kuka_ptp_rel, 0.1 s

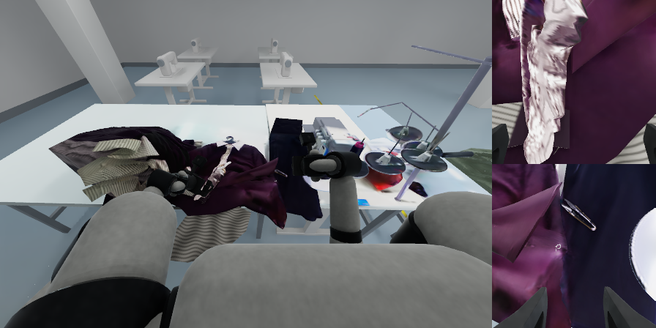R joints 15 5 -7 -149 18 89 19, 489 -143 276, 70 6 -71, 7 -100 -1, 37. L joints 14 47 5 -130 22 57 -24, 493 246 159, 54 -31 -79, -49 -87 0, 89. Torso joints 652. Base. Camera 64 57 706, 71 0 -70, 0 -100 0

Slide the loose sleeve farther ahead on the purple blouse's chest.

R: GRIP(36.2)
SET_base({forward 4.9, left 0.1, turn_left 0.00})
